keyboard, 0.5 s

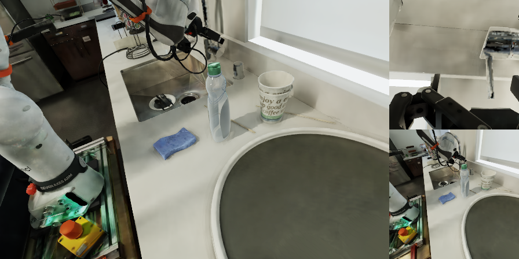R 47 290 859, 68 64 37, -48 1 88, 87. Camera 415, -12 67 73, 98 18 0

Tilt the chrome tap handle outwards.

> d14 w7
